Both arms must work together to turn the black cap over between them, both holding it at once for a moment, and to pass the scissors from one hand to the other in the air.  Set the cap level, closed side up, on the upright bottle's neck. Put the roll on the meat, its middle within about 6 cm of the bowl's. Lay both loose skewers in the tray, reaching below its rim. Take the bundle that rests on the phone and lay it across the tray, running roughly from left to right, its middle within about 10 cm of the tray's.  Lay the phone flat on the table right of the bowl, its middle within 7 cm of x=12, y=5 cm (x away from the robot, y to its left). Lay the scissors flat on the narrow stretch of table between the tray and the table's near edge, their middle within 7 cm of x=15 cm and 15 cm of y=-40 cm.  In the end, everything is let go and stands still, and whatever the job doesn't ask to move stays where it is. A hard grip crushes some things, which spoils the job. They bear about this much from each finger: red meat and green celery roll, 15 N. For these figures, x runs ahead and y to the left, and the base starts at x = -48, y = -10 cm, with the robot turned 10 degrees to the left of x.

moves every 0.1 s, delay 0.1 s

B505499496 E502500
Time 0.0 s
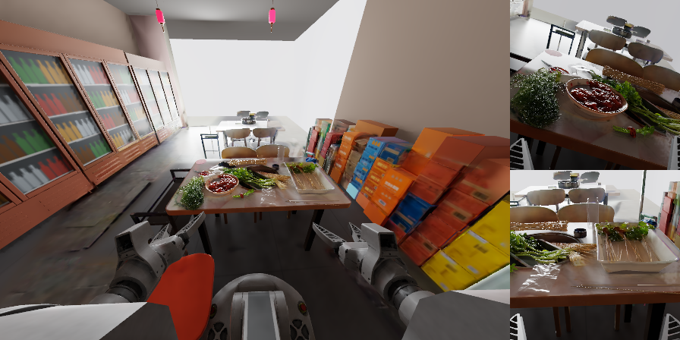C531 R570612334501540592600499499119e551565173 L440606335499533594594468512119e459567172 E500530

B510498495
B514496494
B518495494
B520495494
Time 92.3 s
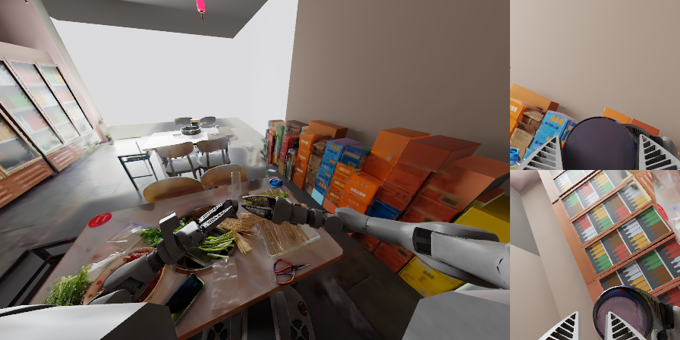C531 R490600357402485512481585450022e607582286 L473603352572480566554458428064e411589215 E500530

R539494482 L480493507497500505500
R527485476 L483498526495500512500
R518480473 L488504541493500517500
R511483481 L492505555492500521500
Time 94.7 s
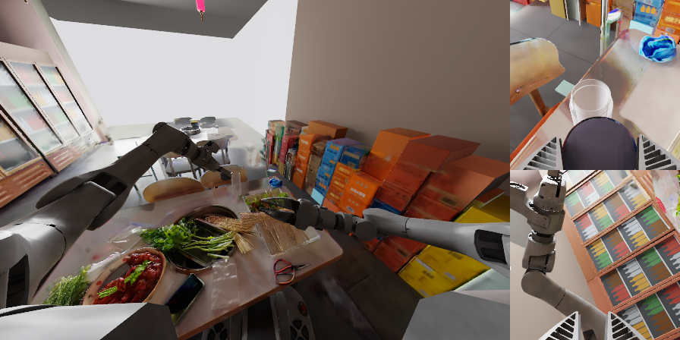C531 R506592346402485512481585450022e623570277 L456613429538576553582500442064e405546306 E500530

hold
hold
L502500503500499500500
L504501506
L509502514500496500500
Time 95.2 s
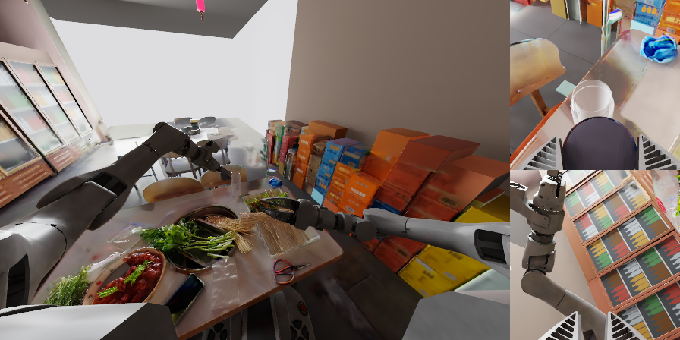C531 R506592346402485512481585450022e623570277 L456614430537576554582500443064e406546306 E500530

L512503520500495500500
L518503523500494499500
L519503525500494500500
L521503526500495500500
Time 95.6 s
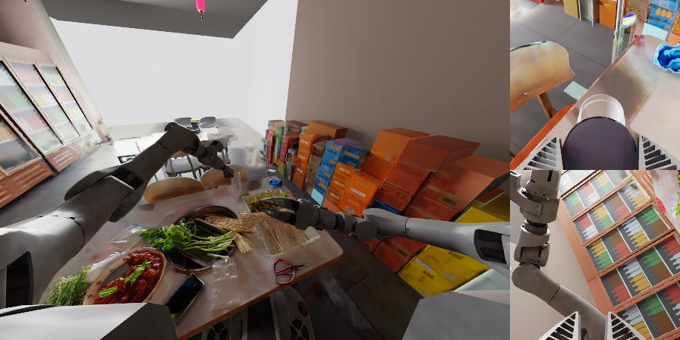C531 R506592346402485512481585450022e623570277 L459615438533576556586500449064e413545312 E500530

L521503526500495500500
L517502521500496499500
L515502516
L509501510
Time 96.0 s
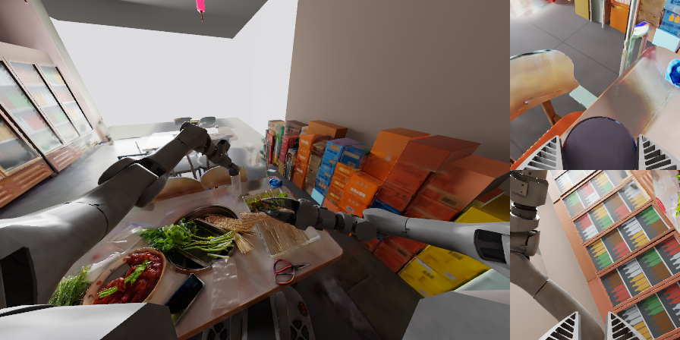C531 R506592346402485512481585450022e623570277 L465617447530576558589500455063e424542318 E500530

L507500506
L503500503
L502500501
hold
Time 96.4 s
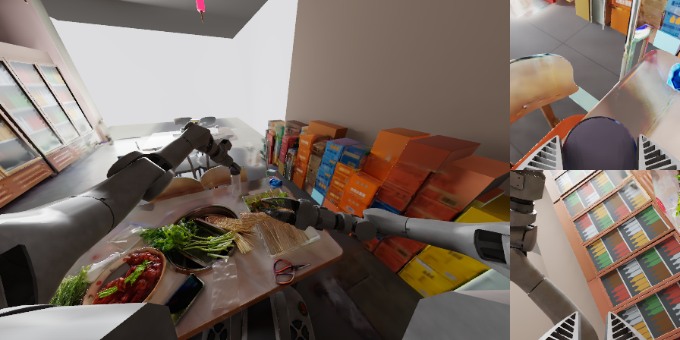C531 R506592346402485512481585450022e623570277 L467618449530576558589500455063e428539320 E500530

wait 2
L501501500
L501503500
L501504500
L501506499
L500507499
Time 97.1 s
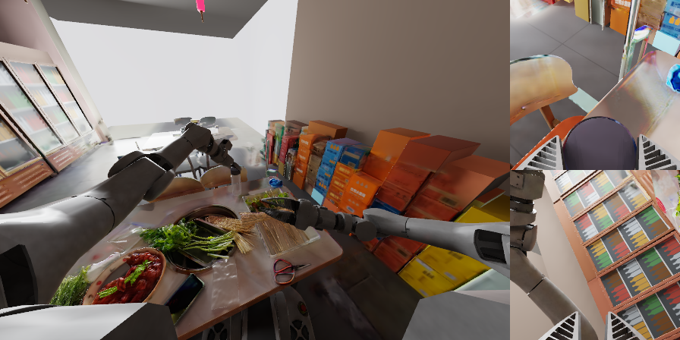C531 R506592346402485512481585450022e623570277 L467618450530575558589500455063e428539320 E500530

L500507499
L500500500
L500500500
hold
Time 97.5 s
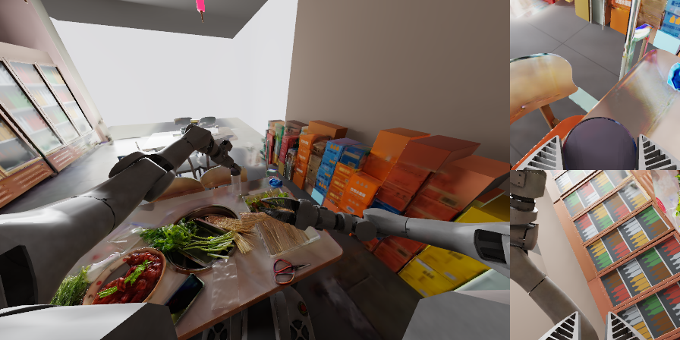C531 R506592346402485512481585450022e623570277 L467619450530575559589500455063e429539321 E500530

hold
hold
hold
L500500498
L499500497
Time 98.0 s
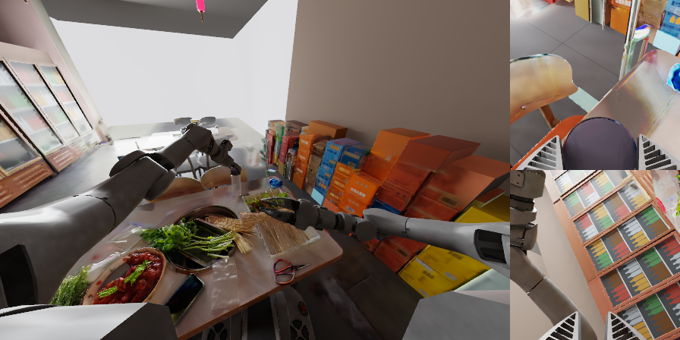C531 R506592346402485512481585450022e623570277 L468618450530575558589500455063e429539321 E500530

L498502497
L498502498
L500501499
L500501499
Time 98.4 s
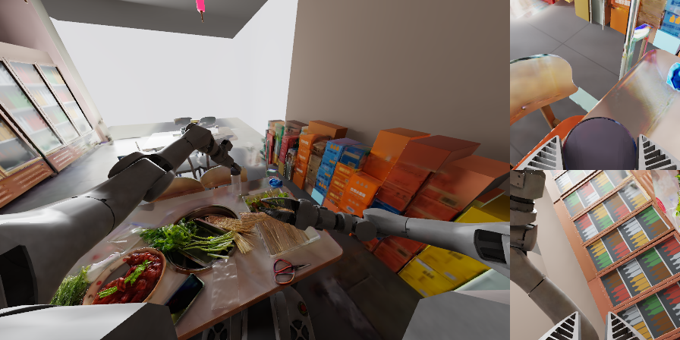C531 R506592346402485512481585450022e623570277 L467618450530576559589501454063e428540320 E500530

Le496504498
hold
L502502498
hold
hold
